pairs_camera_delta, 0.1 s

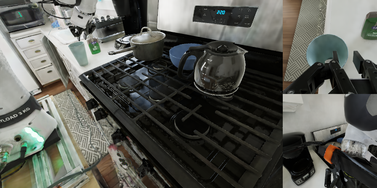R -334 -315 807, -43 32 84, 75 -39 53, 33. Camera 367, -13 -78 -62

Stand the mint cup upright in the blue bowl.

position x=-3 y=+8 z=+22 rotation rx=-0.1 ry=-0.3 rz=-0.1 grip=-1
